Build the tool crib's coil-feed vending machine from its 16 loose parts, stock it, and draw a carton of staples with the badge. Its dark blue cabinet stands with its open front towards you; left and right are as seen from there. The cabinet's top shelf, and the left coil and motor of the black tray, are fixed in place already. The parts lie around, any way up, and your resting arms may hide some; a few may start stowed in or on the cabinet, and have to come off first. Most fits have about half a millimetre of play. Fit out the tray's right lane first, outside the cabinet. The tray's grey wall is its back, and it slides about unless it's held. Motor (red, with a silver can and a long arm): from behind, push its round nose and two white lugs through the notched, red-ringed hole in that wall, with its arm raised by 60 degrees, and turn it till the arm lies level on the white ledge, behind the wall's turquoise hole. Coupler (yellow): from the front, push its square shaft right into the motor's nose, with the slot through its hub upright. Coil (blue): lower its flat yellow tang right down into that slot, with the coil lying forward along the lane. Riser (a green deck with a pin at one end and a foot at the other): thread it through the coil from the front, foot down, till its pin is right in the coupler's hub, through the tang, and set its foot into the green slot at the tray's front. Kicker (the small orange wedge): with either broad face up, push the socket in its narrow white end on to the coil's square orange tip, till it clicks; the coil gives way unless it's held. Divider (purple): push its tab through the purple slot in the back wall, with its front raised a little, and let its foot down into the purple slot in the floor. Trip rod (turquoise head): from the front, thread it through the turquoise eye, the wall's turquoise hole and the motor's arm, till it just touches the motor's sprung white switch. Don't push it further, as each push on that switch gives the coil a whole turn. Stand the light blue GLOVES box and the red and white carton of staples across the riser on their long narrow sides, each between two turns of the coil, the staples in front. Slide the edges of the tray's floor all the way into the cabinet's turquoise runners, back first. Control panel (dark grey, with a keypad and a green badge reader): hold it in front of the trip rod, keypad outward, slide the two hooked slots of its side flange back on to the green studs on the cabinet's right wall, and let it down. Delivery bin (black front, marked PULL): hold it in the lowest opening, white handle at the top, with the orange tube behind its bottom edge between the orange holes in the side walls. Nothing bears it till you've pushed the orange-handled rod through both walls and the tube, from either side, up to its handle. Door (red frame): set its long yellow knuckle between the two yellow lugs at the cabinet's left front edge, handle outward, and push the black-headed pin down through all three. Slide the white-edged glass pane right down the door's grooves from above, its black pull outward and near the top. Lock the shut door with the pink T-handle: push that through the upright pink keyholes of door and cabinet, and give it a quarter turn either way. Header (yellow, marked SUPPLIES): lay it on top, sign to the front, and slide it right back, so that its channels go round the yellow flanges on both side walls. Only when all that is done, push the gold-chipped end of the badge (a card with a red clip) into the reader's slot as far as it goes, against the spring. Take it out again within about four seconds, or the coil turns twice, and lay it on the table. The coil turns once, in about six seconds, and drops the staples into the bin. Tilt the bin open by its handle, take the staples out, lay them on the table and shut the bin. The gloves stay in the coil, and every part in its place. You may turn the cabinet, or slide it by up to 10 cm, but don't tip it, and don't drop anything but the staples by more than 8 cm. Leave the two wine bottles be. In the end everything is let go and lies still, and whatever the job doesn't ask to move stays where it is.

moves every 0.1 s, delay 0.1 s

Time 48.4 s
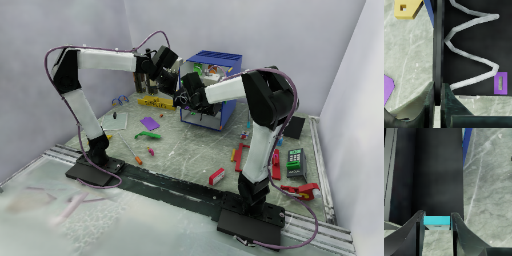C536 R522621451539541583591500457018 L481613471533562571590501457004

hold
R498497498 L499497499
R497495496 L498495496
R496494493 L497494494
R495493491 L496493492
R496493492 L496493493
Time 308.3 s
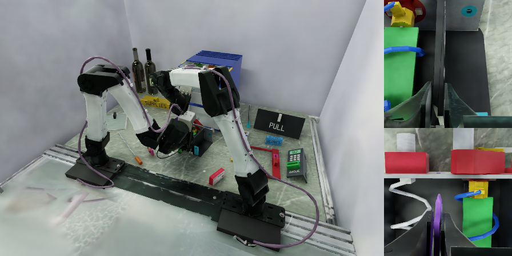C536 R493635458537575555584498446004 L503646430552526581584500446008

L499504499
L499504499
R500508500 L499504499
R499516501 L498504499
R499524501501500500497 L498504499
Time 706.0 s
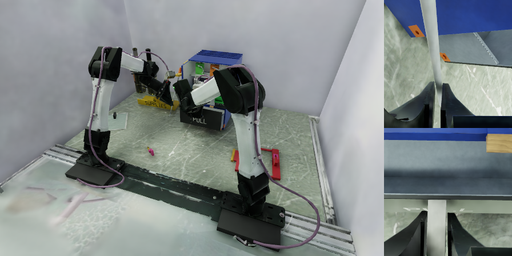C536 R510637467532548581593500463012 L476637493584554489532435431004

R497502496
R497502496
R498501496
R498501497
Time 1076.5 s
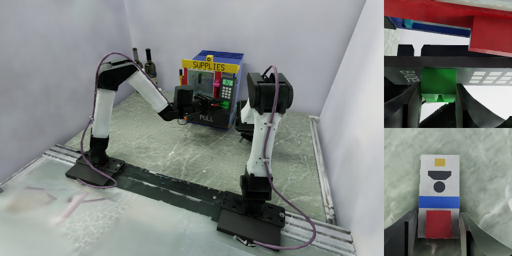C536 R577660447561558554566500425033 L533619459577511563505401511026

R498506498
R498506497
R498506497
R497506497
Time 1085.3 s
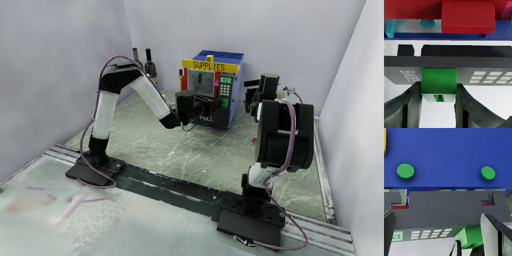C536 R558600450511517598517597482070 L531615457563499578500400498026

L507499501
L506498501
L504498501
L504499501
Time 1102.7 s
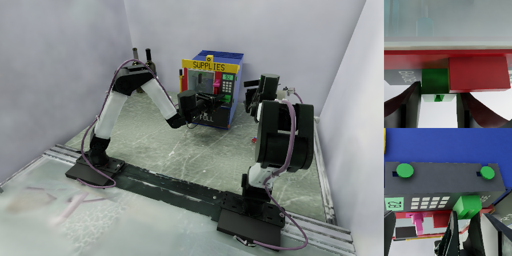C536 R558600450511517598517597481070 L535615467565491576491401496027

L504504500497499510490
L504501501498499509490
L504501501498499509490
L504501501498499508490
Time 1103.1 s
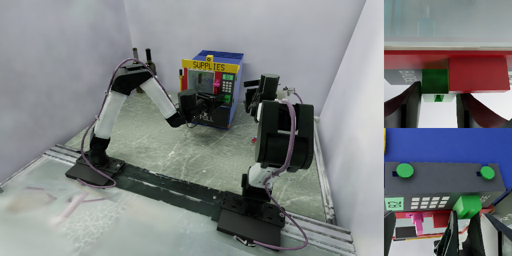C536 R558600450511517598517597481070 L535615467564493576492400497027

L504504500498499508490
L504507500499499508490
L504511500499499508490
L504514500499499508490
L504517501499499508490
L504520501499499508490
L504523500499499508490
L504526500499499508490
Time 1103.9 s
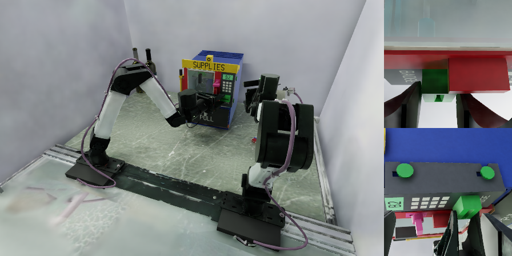C536 R558600450511517598517597481070 L535615467564493576492400497027

L504526500498499508490
L504529501498499509490
L504532501497499510490
L504532501497499510490
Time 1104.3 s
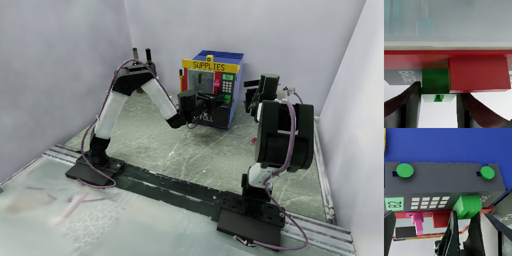C536 R558600450511517598517597481070 L535615467564490576490401496028

L504532501497499511490
L504532501497499512490
L504532501497499512490
L504532501497499512490
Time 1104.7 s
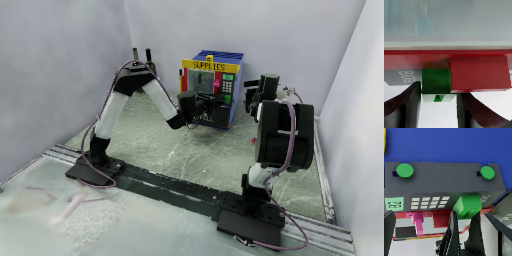C536 R558600450511517598517597481070 L535615467564489576489401495028

L504532501496499512490
L504532501496499512490
L503532501496499512490
L504532501496499512490
L503529501496499512490
L503526501496499512490
L503523501495499512490
L502521501495499512490
L502518501495499512490
L502515502494500512490
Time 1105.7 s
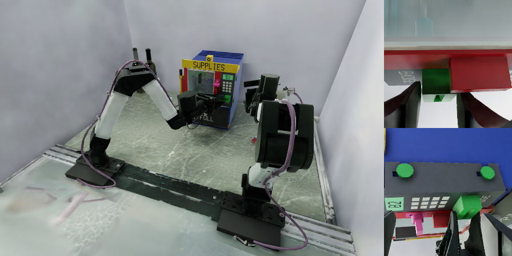C536 R558600450511517598517597481070 L535615467564489576488401495028

L501512502494500512490
L501510502494500512490
L501507502495500511490
L501504502495500510490
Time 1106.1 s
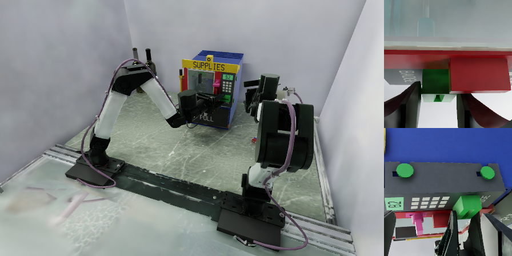C536 R558600450511517598517597481070 L535615467564492576491400498028

L501501502496500509490
L500499502496500508490
L500499502497500507490
L501499503497500507490
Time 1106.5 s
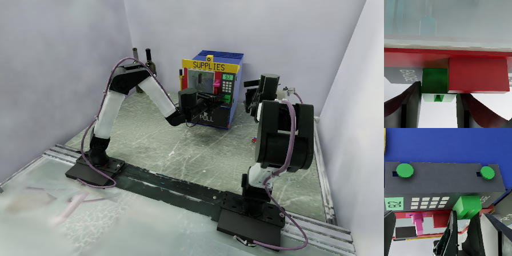C536 R558600450511517598517597481070 L535615467565496576493400500027

L501499503498500506490
L501499503498500506490
L501499503498500506490
L501499503498500506490
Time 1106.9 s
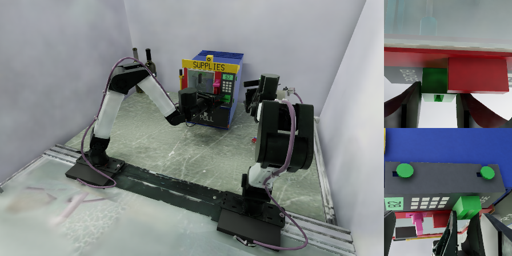C536 R558600450511517598517597481070 L535615467565497576494400501027

L501499503499500506490
L501499503499500504490
L501500503500500503490
L501500503
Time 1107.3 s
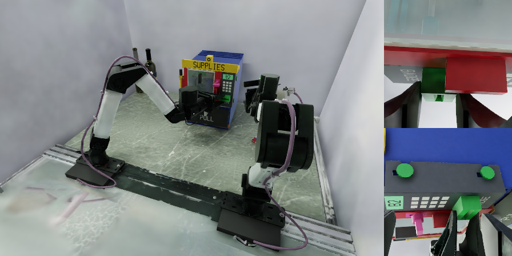C536 R558600450511517598517597481070 L535615467565500576497400503026

L501499503
L501499502
L501501503
L501503503
L501504503
L501506503
L501508503
L501509503
L501511503
L501513503
L501514503
L501516503
L501516503
L501516503
L501516503
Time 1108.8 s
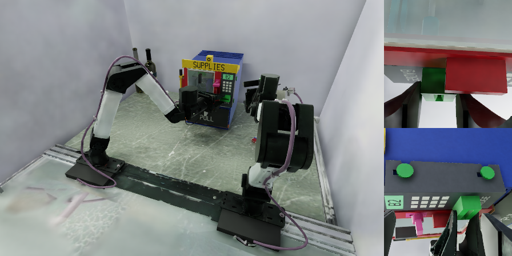C536 R558600450511517598517597481070 L535615467565500576498400503026

L501515503
L501515503
L501515503
L501515503
L500515503
L501515503500500501514
L501515503500500501508
L500515503500500501507
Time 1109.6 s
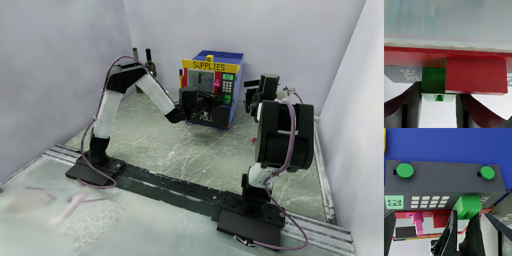C536 R558600450511517598517597481070 L535616467566501575498400503031

L499510503
L498504503
L497502504
L497502503
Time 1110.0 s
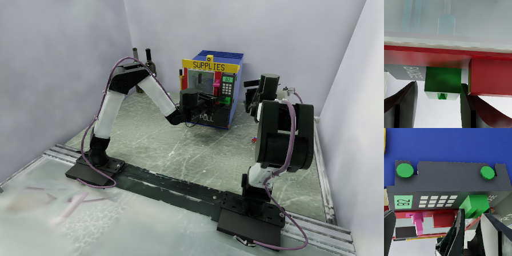C536 R558600450511517598517597481070 L536619467567502575498400504034

L497502503
L497502503
L496501502
L496501501
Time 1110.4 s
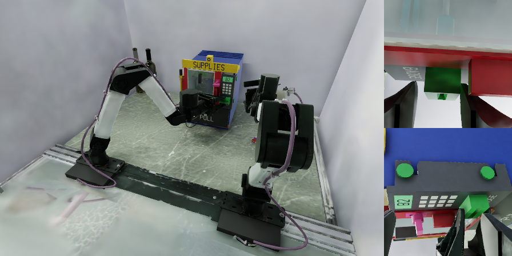C536 R558600450511517598517597481070 L536619467567501575497400503034

L496500500501498502500
L495500499
L495500499
L495500499
L496500500
L496499500
L496499500
L496499500
L497499500
L498499500
hold
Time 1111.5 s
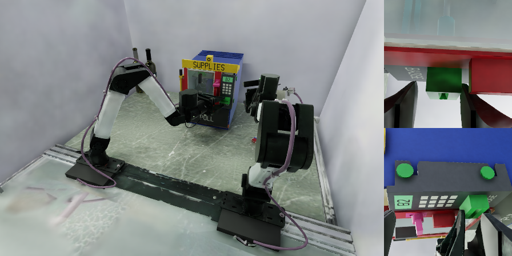C536 R558600450511517598517597481070 L535619467566500575498400502034

hold
hold
hold
hold
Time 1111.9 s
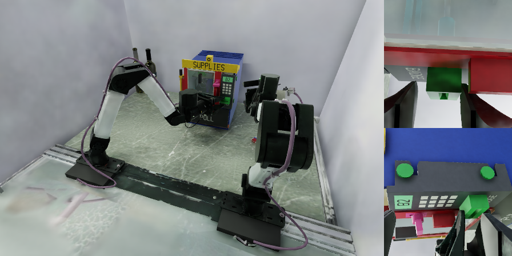C536 R558600450511517598517597481070 L535619467565501576499400502034

hold
hold
L500499499499500499522
L500499499499500499522
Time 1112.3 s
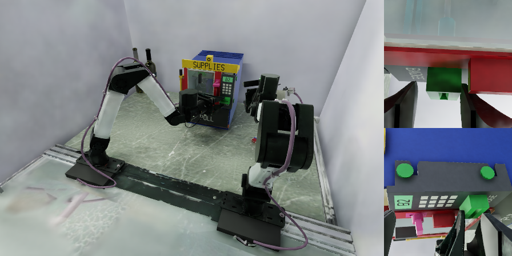C536 R558600450511517598517597481070 L535619467565502576500400502036

L500497500500500498517
L502490500501500496500
L502490500501500495500
L502490500501500495500
L502490500501500496500
L502490500501500496500
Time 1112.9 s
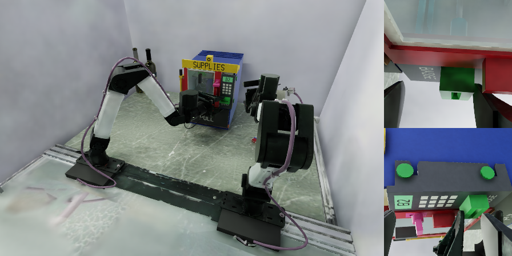C536 R558600450511517598517597481070 L534621466565504576503400503055

L502491500501500496500
L502491500501500496500
L502493500
L502496500
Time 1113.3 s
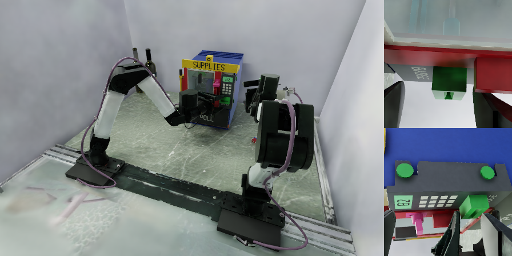C536 R558600450511517598517597481070 L534620467564502576500400502055

L502498500
L502499500
L502500500
hold
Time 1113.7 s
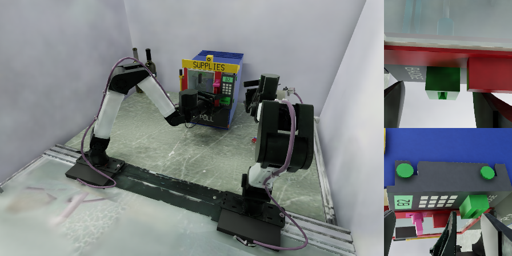C536 R558600450511517598517597481070 L534619467564501577498400502056

L501502500
L501503500
L501503500
L501503500
L498503496
L495503492
R491507503498500493500 L492503488
R482514505496499485500 L489504484
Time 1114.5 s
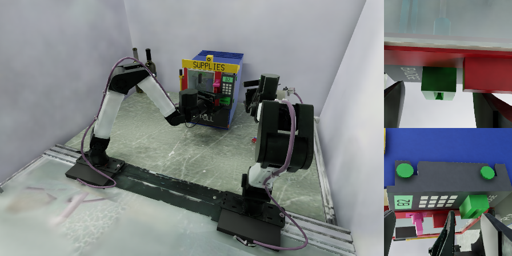C536 R558600450511517598517597481070 L535618467564500577498400502056

R475521508495499478473 L483505476
R473527509493500474473 L480505469499502503500
R478531509493502472480 L478503464499504504500
R481531508493503471500 L479502461500506505500
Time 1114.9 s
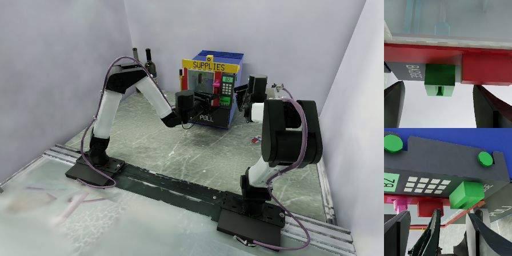C536 R548604452509519598534592479044 L529618465561500579497400502056

R484529508494504471500 L472501467501509511500
R485526507495504471500 L465502475501510518500
R492520505497504477500 L470506481501511520500
R492519505497504478500 L468511484501512525500
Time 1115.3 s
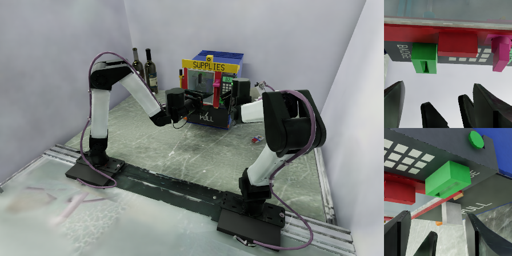C536 R540612455513522597556579475043 L519611460561499579498400501056

R491519505497504477500 L467524485501514531500
R490518504496503480500 L472538483499514532500
R487519505496502479500 L469536482499515534500
R488515506497503478500 L467538481498516535500
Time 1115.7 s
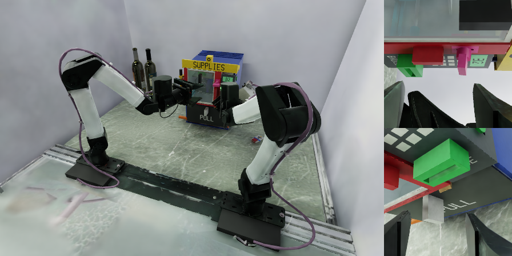C536 R535618456517523596570566472043 L508604462563504578509400498056

R489511506498502481500 L470542480498516534500
R486511507498502480500 L466540480498516534500
R486506509499502479500 L465543478497517536500
R486502510500502482500 L470546478496516534500
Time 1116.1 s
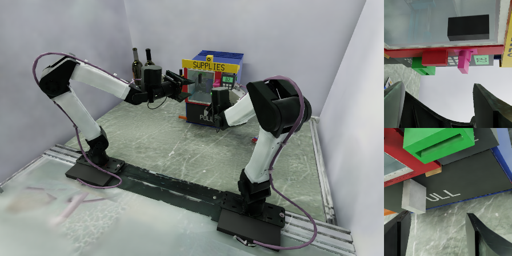C536 R530625457521524595581550470043 L498601463564513575526404495056

R484505510499502481500 L466540479496516534500
R484506510499503480500 L465535479496517533500
R486505509499503482500 L470530480495516530500
R484508508498502480500 L467523480496517529500
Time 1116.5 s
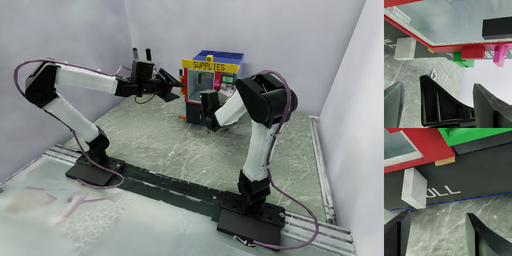C536 R524629459524523594589534470043 L486603464563528572546412493056

R485508508498502479500 L465523478496518530500
R486505508499502482500 L469527479495517528500
R484508508498501481500 L467525478495517528500
R486507507499502482500 L469524477494517527500
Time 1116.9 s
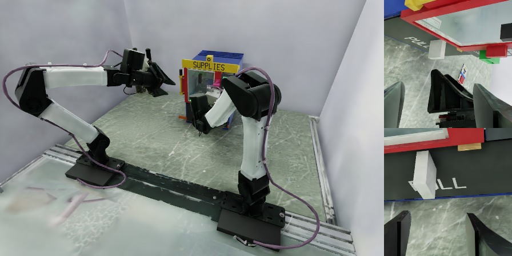C536 R518634461526521594594517470043 L475601465560538570561422490056

R485507507499502482500 L469523478494517526500
R489505504499502487500 L478522477494515520500
R495500502500502491500 L483522476494515518500
R500495502501503496500 L486522476493514516500
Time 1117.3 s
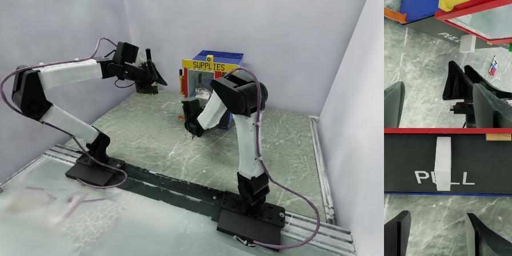C536 R514638462528520594596502471043 L466601465556548568573433487056

R500495502501503497500 L486518480494513515500
R499496502 L487516481494512513500
R499498501 L490516481494512512500
L492516480494512511500
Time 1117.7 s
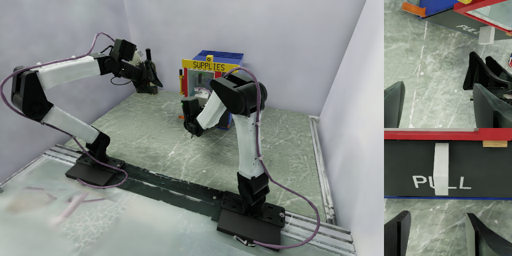C536 R514636463531518594595501469043 L461601464553554565579441485056

R499502499 L493515481494511510500
R499503499 L494514481494511509500
L494514482494511508500
L497514482494510507500
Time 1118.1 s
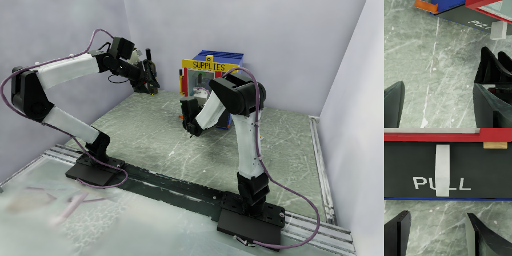C536 R514636463532517593595499468043 L458601464551557564582446483056

L500514482494510506500
L503514482494510504500
L504513482494509504500
L504513483494509503500
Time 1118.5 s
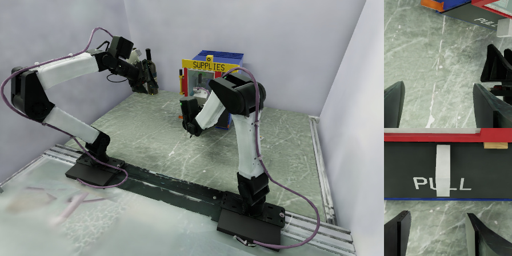C536 R514636463532517593595499468043 L457602464550558564583448482056

L504513483494509503500
L504512485495508503500
L503510488496506502500
L502507493497503501500
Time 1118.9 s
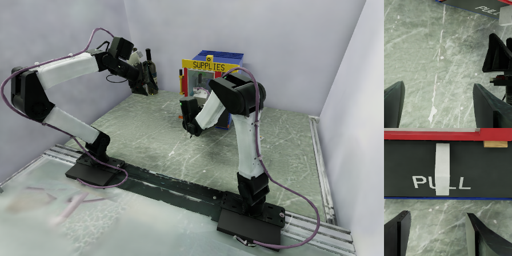C536 R514636463532518593595499468043 L457603461552561559583448480056

L502505496
L501504498
L501504499
L500503500
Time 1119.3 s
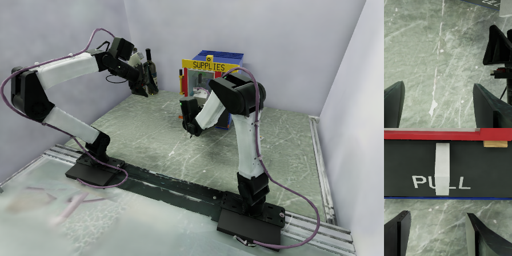C536 R514636463532518593595499468043 L458604460554562557583448479056

L500503500
L499503501
L499503501
L499502501
hold
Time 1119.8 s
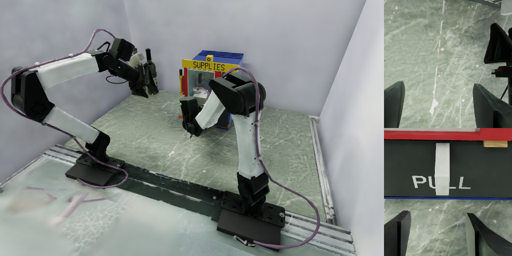C536 R514636463532518593595499468043 L458605459553563556583449479056

hold
L500498502
L500498501
L500498501
L501498501
L501498501
L501498501
R504500507501500501500
R507501513
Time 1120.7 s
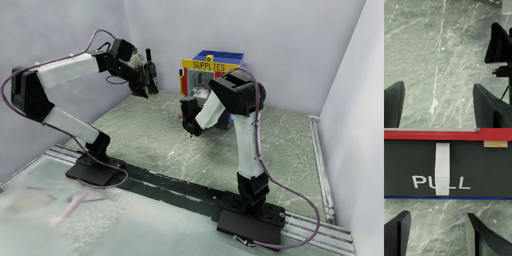C536 R514636463532518593595499468043 L458605459553563556583449479056

R509501517
R510499518
R511497517
R508496515503500501500
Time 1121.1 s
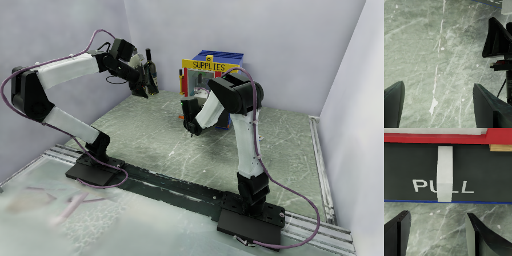C536 R515638466531519593595499468043 L458605459553563556583448479056

R506496511
R506497511
R507496512
R508496514
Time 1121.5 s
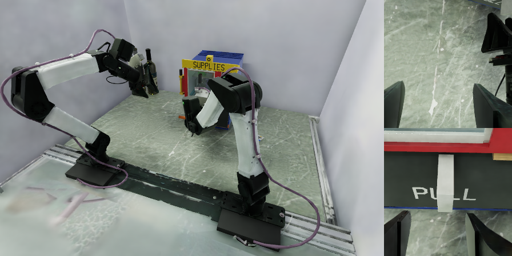C536 R515639468530518593595500469043 L458605460553563556583448479056

R509496512
R508496509
R507495506
R506495505
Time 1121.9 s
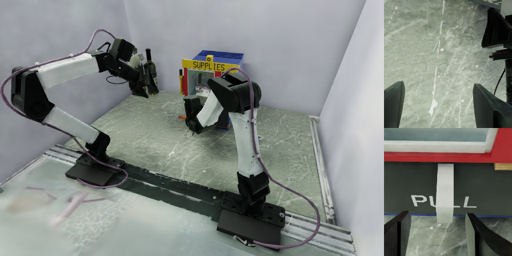C536 R516639470530518593595500469043 L458605460553563557583448479056

R506495505
R506495505
R505495504
R503497503
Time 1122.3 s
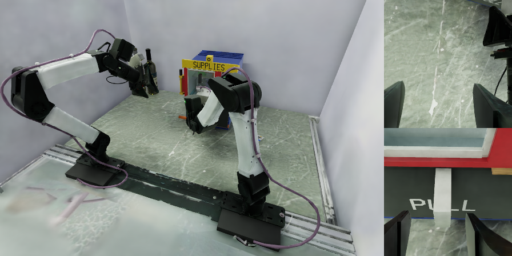C536 R517638471531518594595500469043 L458605460553563557583448479056

R501498501
hold
hold
hold
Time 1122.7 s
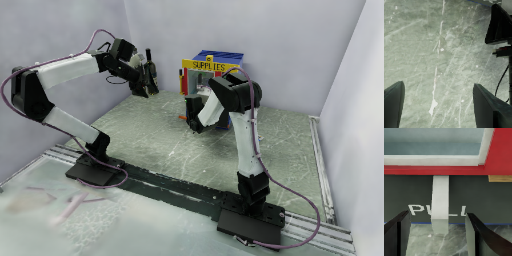C536 R517637472531516594595501469043 L458605460553563557583448479056

R500501500499500500466
R500501500499500500466
R500501500500500500476
hold
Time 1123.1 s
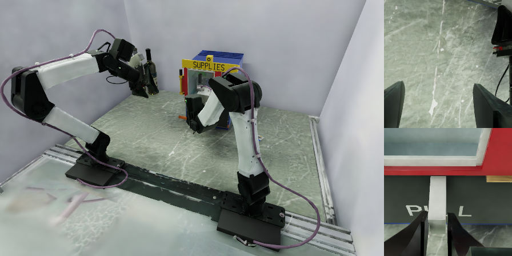C536 R518637472532516593595500468012 L458605460553563557583448479056

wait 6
R497506493499500500500
R495512487
R495518482497500499500
R496525477495501498500
R496532473493501497506
R496539471491501496500
